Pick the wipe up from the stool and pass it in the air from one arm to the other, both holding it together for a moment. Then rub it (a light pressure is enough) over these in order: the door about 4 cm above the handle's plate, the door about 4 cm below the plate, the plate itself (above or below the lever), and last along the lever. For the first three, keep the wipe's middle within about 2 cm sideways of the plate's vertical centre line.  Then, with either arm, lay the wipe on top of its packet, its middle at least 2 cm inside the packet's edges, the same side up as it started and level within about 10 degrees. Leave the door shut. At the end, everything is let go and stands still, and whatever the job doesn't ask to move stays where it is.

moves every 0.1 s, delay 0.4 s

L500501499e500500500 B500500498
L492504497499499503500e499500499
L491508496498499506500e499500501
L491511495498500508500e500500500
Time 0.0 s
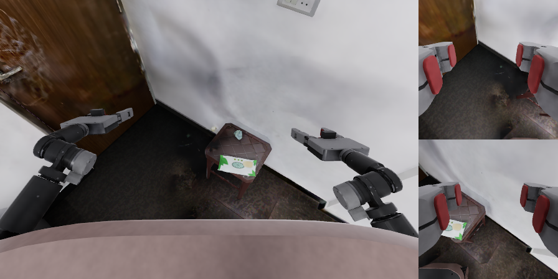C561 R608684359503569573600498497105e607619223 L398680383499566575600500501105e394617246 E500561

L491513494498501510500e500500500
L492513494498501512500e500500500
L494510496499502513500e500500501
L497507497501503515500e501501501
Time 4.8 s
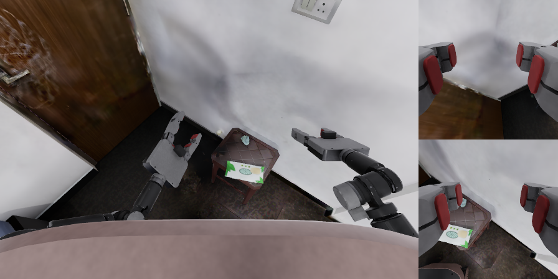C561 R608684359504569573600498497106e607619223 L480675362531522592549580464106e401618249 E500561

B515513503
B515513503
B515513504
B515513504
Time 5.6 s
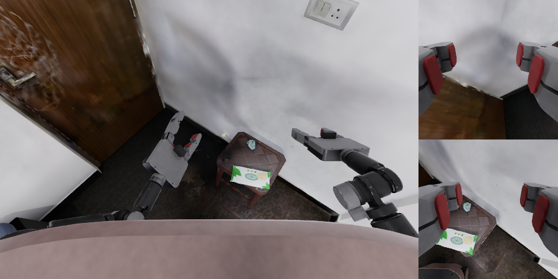C561 R608684359504569573600498497106e607619223 L480675362531522592549580464106e401618249 E500561

B515513503
B515513504
B514513504
B514513504
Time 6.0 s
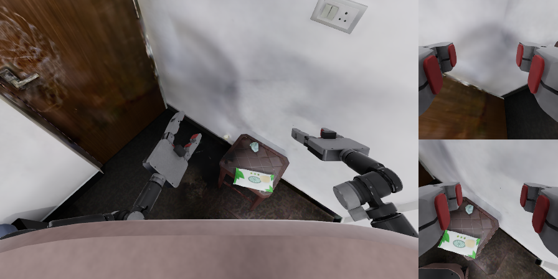C561 R608684359504569573600498497106e607619223 L480675362531522592549580464106e401618249 E500561

B514513504
B515513504
B515513504
B515513504
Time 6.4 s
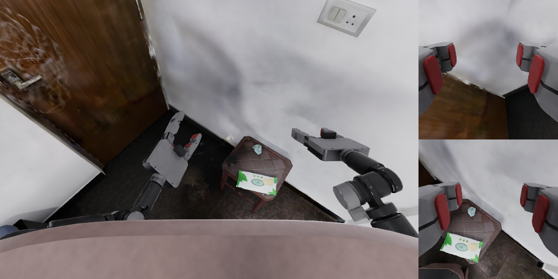C561 R608684359504569573600498497106e607619223 L480675362531522592549580464106e401618249 E500561

B515513503
B515512503
B515512503
B515512504
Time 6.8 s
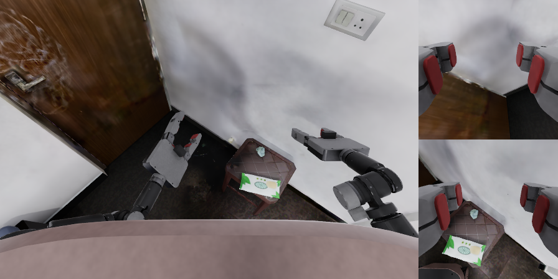C561 R608684359504569573600498497106e607619223 L480675362531522592549580464106e401618249 E500561

B515513504
B515513504
B515513504
B515513504
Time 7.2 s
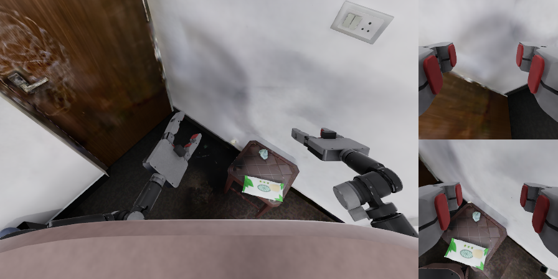C561 R608684359504569573600498497106e607619223 L480675362531522592549580464106e401618249 E500561

B515513504
B515513504
B515513503
B515513503
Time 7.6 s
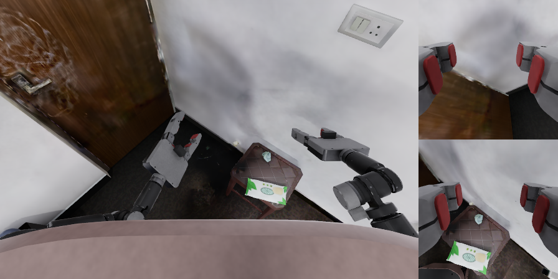C561 R608684359504569573600498497106e607619223 L480675362531522592549580464106e401618249 E500561

B515513504
B514513504
B514513504
B515513504
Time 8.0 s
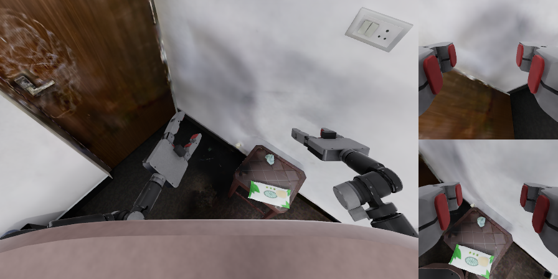C561 R608684359504569573600498497106e607619223 L480675362531522592549580464106e401618249 E500561

B515513504
B515513504
B515513504
B515513503
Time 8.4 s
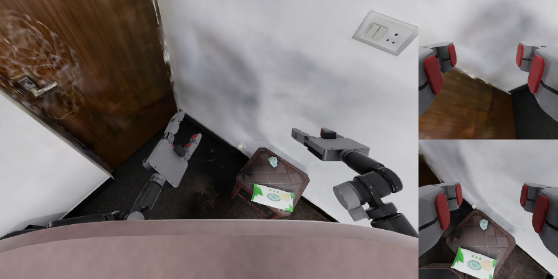C561 R608684359504569573600498497106e607619223 L480675362531522592549580464106e401618249 E500561

B515513503
B515513504
B515513504
B515513504
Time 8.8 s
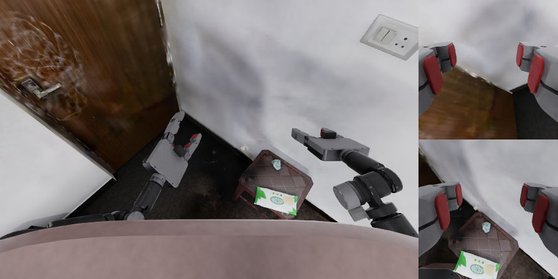C561 R608684359504569573600498497106e607619223 L480675362531522592549580464106e401618249 E500561

B515513504
B515513504
B515513504
B515512503
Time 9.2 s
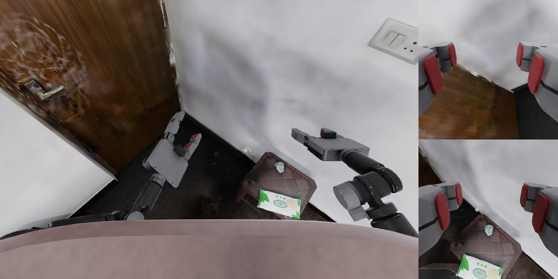C561 R608684359504569573600498497106e607619223 L480675362531522592549580464106e401618249 E500561

B515512503
B515512504
B514513504
B514513504
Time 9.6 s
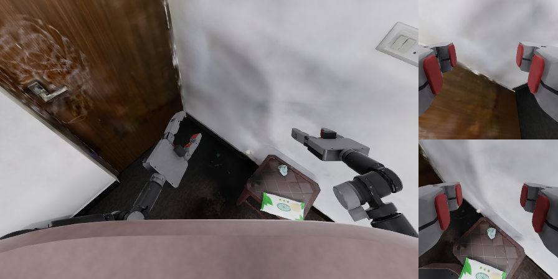C561 R608684359504569573600498497106e607619223 L480675362531522592549580464106e401618249 E500561

B515513504
B515513504
B515513503
B515513503
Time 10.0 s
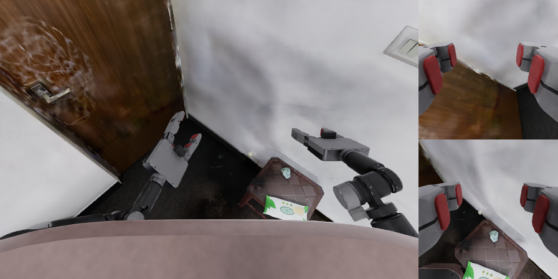C561 R608684359504569573600498497106e607619223 L480675362531522592549580464106e401618249 E500561

B515513504
B515513504
B515513504
B515513504
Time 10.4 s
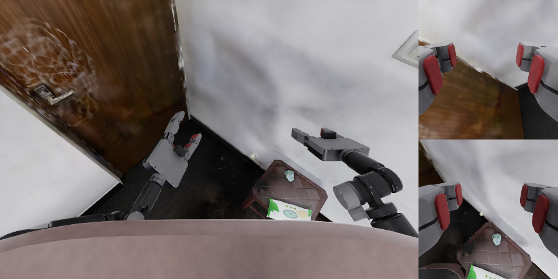C561 R608684359504569573600498497106e607619223 L480675362531522592549580464106e401618249 E500561

B515513503
B515513504
B515513504
B515513504
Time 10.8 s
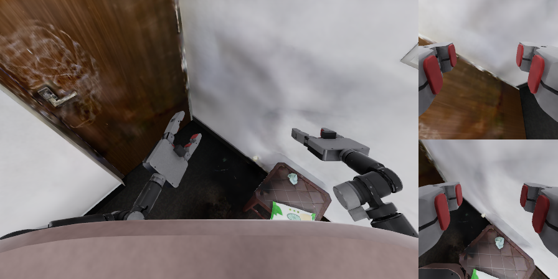C561 R608684359504569573600498497106e607619223 L480675362531522592549580464106e401618249 E500561

B515513504
B515512504
B515512503
B515512503
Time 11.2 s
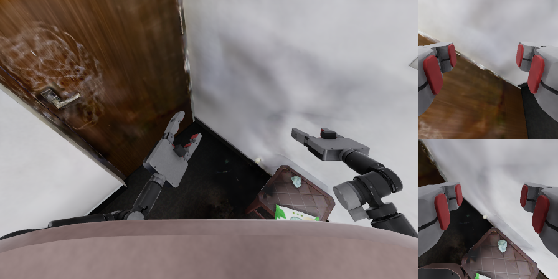C561 R608684359504569573600498497106e607619223 L480675362531522592549580464106e401618249 E500561

B515513503
B515513504
B515513504
B515513504
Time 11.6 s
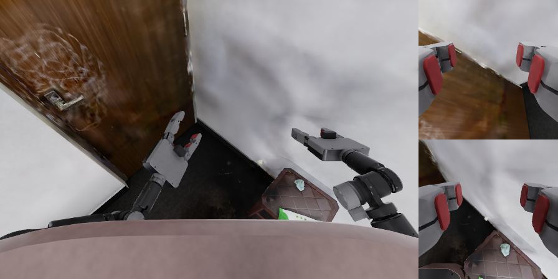C561 R608684359504569573600498497106e607619223 L480675362531522592549580464106e401618249 E500561

B515513504
B515513504
B515513503
B515513503
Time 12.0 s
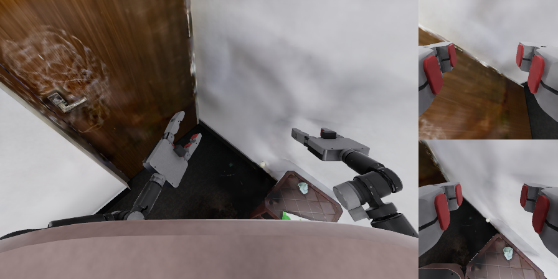C561 R608684359504569573600498497106e607619223 L480675362531522592549580464106e401618249 E500561

B511510503
B507506502
hold
hold
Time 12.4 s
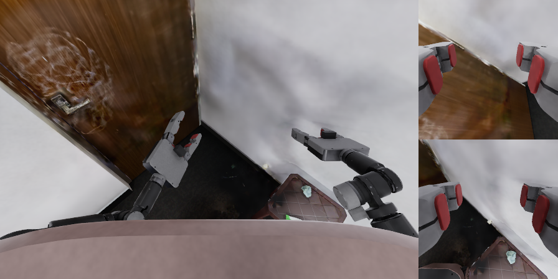C561 R608684359504569573600498497106e608619223 L480675362531522592549580464106e401618249 E500561

hold
hold
R497503500499500501500e501500502
R489512500497500504500e503500506
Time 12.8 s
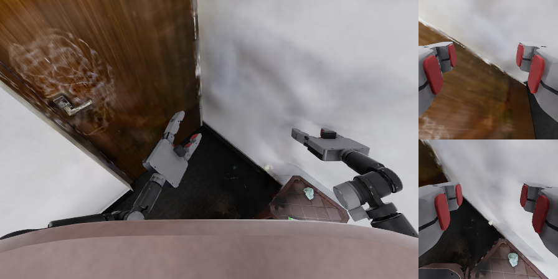C561 R608684359504569573600498497106e608619224 L480675362531522592549580464106e401618249 E500561

R479523499495501508500e505500511
R471534496492502511500e507499516
R468542492489502513500e509499521
R470548487487504514500e512497526
R477552481484508514500e513495529
R487555475481511512500e514493533
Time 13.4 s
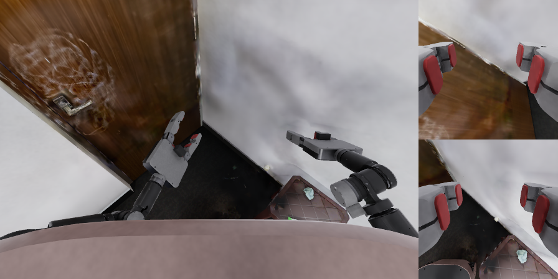C561 R602691358499573568600507495106e609619227 L480675362531522592549580464106e401618249 E500561

R499553471480515511500e515490535
R514549468479519509500e515488534
R529543466479523507500e515485534
R542535466480527505500e515483533
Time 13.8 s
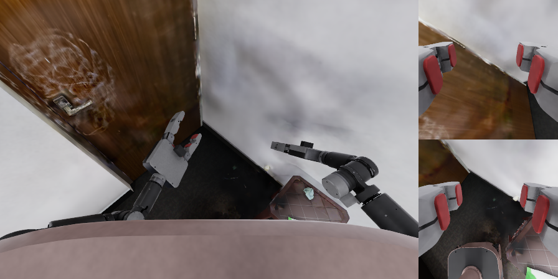C561 R589713351487584552595526482106e614617238 L480675362531522592549580464106e401618249 E500561

R553527468481530502500e515481532
R559517472483531500500e514479530
R562508475486532499500e513479526
R562501479489533498500e513480522
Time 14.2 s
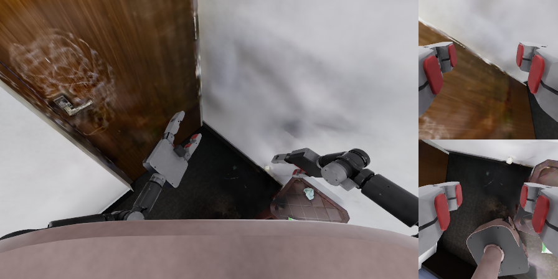C561 R596733336486595528579527444106e620612252 L480675362531522592549580464106e401618249 E500561

R558496483491531497500e511481519
R551493487494527497500e509482516
R542492490496522497500e508486511
R532493492497516497500e505489509
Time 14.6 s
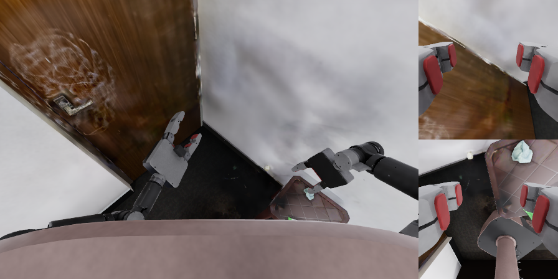C561 R620740323494599509542511410106e626604264 L480675362531522592549580464106e401618249 E500561

R517495497499510499500e502493506
R507498499499504500500e500497503
hold
R498500502e502501498
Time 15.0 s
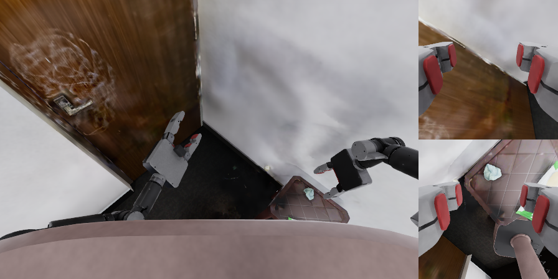C561 R640738317499600501506501400106e630597270 L480675362531522592549580464106e401618249 E500561

Re504501496
Re506502495
Re505501495
Re505502495
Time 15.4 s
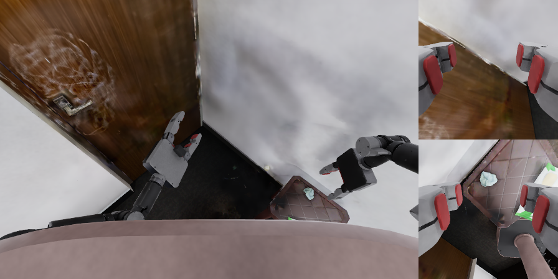C561 R644737316500600500500500400106e629595272 L480675362531522592549580464106e401618249 E500561

R500506500500505500475e491500506
R500511501500511500475e489505509
R498512502500512500500
R501515502500512500500 L499503499
R500515500500513500500
R500515502500512500500
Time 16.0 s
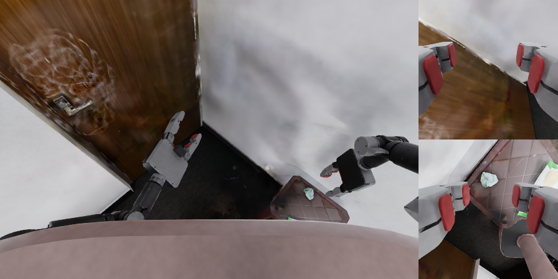C561 R644738317500600500494500400079e627595274 L480673362531522592549580465106e401618249 E500561

R500513501500512500500 L500497500
R500515502500513500500 L500496500
R500514500499512501500 L500494500e491521490
R500515502499512501500 L500496499
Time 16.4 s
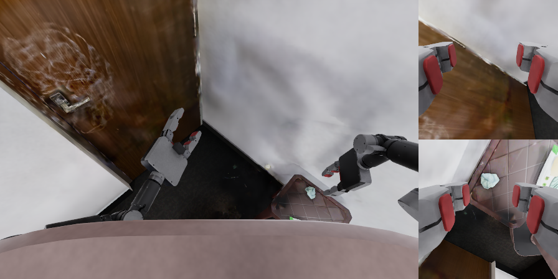C561 R644738317500600500475501403080e624594276 L479669362531522593549580465106e399619246 E500561

R501515503500513500500 L500496499
R500514502500512500500 L500495500
R500514501500512500500 L500493500
R500515502500513500500 L500491499
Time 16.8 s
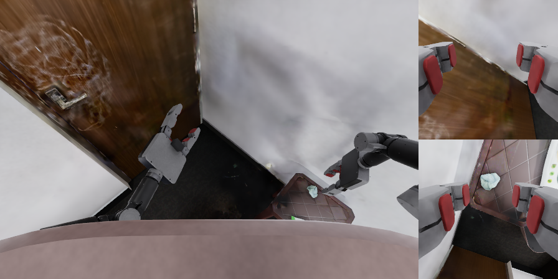C561 R644737318500600500458500409080e624593277 L478663363530522593549580465106e397619244 E500561

R500514501500512500500 L500493499
R500514502500512500500 L500494500
R501515500500512500500e496514505 L500492500
R501515501500511500500e500514499 L500496499
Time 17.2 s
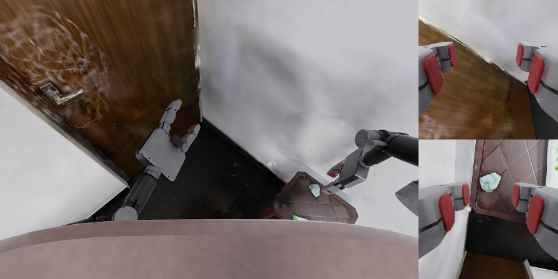C561 R644736319500600500441500419080e623592279 L479657363530522593549580465106e395619242 E500561

R498514501500512500500 L500495500
R501515501500513500500 L500494500
R501514501500512500500 L500494500
R501513502500511500500 L500495499
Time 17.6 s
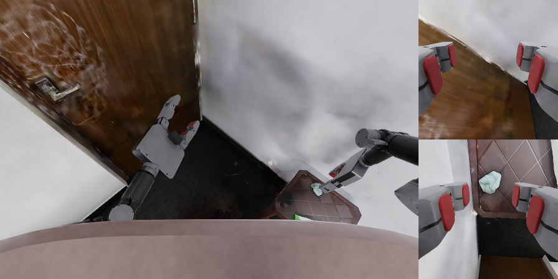C561 R644736319500600501426500432080e623592279 L478651363530522593549580465106e395620239 E500561

R500512500499510500500e501512500 L500493500e501513494
R501512502500509500500 L500496500
R501510501500508500500 L499495500
R500508500499507500500 L500494500e502513495
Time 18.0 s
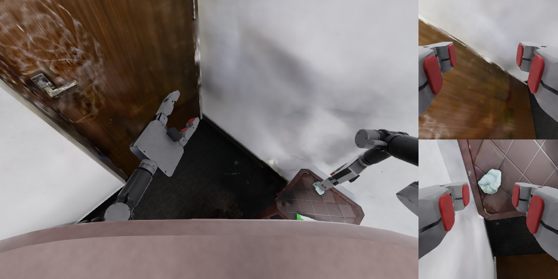C561 R644736320500600501415501447080e624592279 L478645362530522593549580465106e395620238 E500561

R500509502500507500500 L500496499
R500508500500506501500 L499495500
R500508501500506500500 L500497500
R501506500499506500500 L500495500
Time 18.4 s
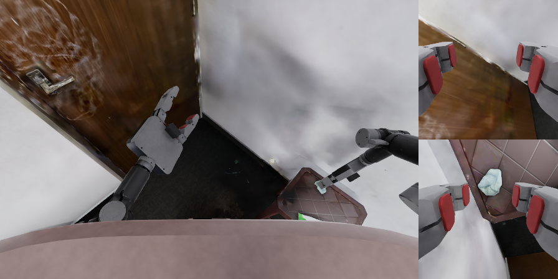C561 R645735320500600501409501459080e624591278 L479640362531522593549580465106e395620237 E500561

R500506502500504500500 L500497500
R500504500500503500500 L500497500
R500505500500503500500 L500498500
R500504500500504500500 L500497500
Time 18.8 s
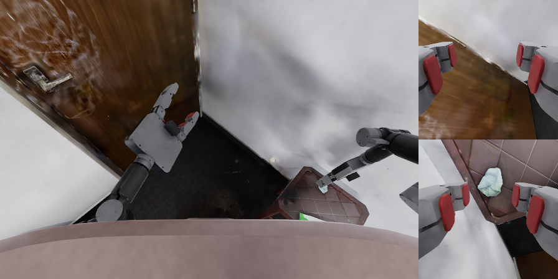C561 R645734321500600501405501468080e625591279 L478637362531522593549580465106e396620236 E500561

R500504500500503501500 L500497500
R500504501499503501500
R501504501
R500503501500502500500 Le499501499
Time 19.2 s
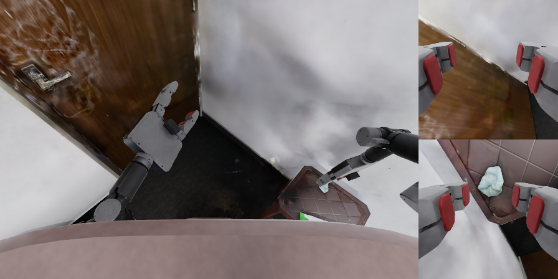C561 R645734321500600501403501474080e625591279 L478635362531522593549580465106e396621236 E500561

R500503500500503500500 L500498500
R500503500 L500497500
R500503500500502500500 L500498500
R500503501
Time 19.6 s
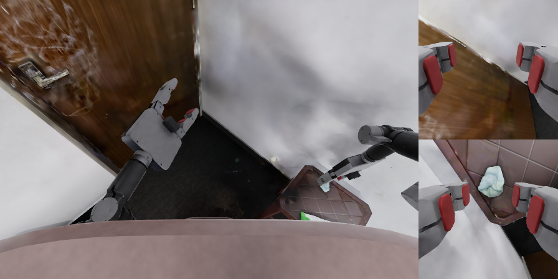C561 R645733321500600500403500477080e625591279 L478632362531521593549580465106e397621236 E500561

R500503500500502500500
R500503500499503500500
R500503500
R500504502500502500500
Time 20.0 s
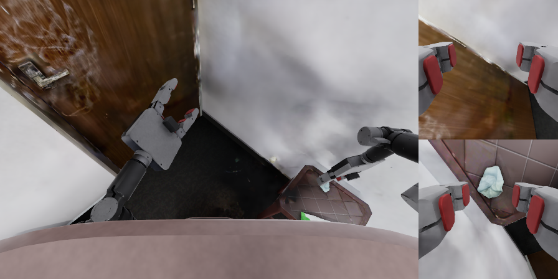C561 R645734321500600501402500481080e625591279 L479632362531522593549580465106e397621236 E500561

R499503500
hold
hold
hold
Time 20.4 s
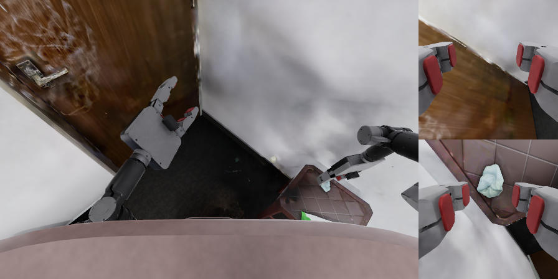C561 R645733321500600501401500484080e625591279 L478630362531521593549580465106e397621236 E500561

hold
hold
hold
R500504500
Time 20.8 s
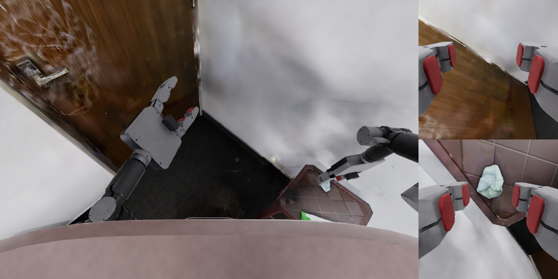C561 R645734321500600501401500486080e625591279 L478630362531522593549580465106e397621236 E500561

R500507499
R501508500 Le499504500
R501507499
R501507499 Le500504499
R500505500 L500498500
R500505500 L500498500
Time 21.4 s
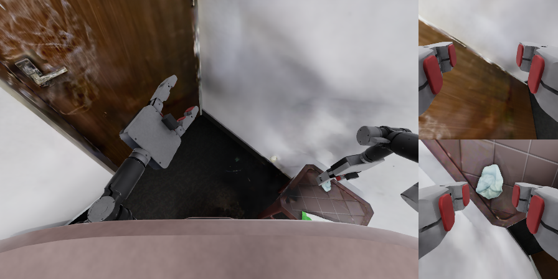C561 R645734321500600501401500485080e625591279 L478629362531522593549580465106e398620236 E500561

R500506500 Le499505500
R500504500
R500504499 L500498500
R501504500
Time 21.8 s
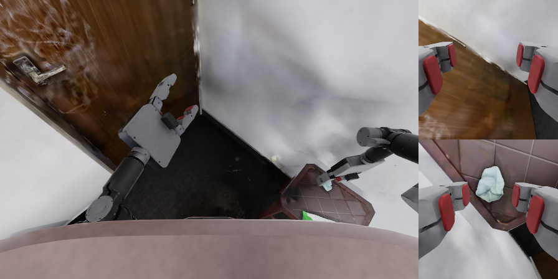C561 R645734320500600500401500486080e625591278 L478627362530522593549580465106e398621236 E500561

R501503500
R500503500
R500503500
R500503500
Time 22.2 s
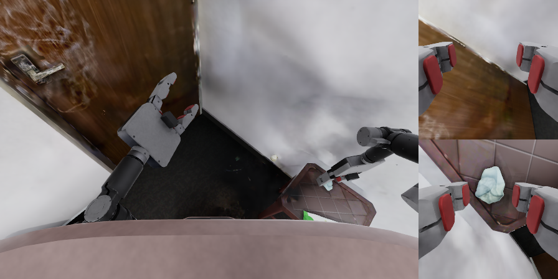C561 R645734320500600500401500486080e625591278 L479626362531522593549580465106e399621236 E500561

R501504501
R501503499
R500503499500501501500
R500503500
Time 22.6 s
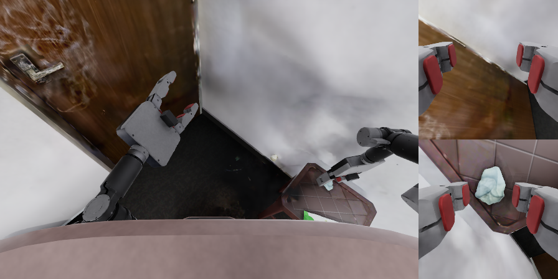C561 R645734320500600500401500486080e625591278 L478624362531522593549580465106e399620236 E500561

R501503500
R501503501
R500502500
hold
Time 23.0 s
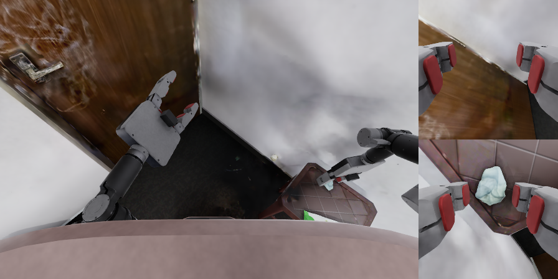C561 R646734320500600501401500486080e625591278 L478624362531522593549580465106e399620236 E500561

hold
hold
hold
hold
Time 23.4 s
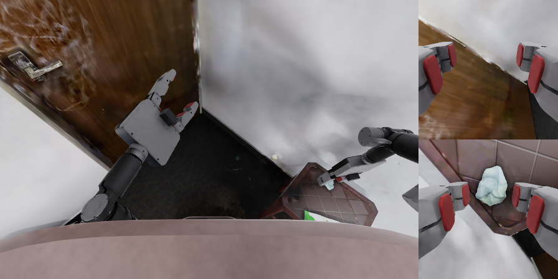C561 R646734320500600501401500486080e626591278 L478623362531522593549580465106e399621237 E500561

R499501500500500500490
R499500500500500500490
R499501500
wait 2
R500502500
R500502500
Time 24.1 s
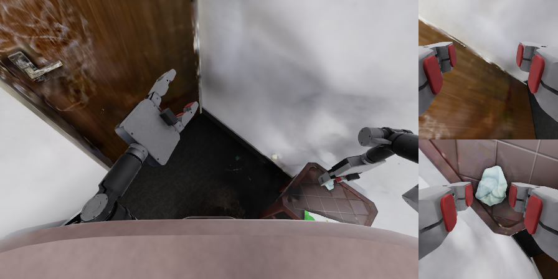C561 R646734320500600501401500486069e626591278 L479622362531522593549580465106e399621237 E500561

R499502500
hold
R500502500
R500502500
R500502500
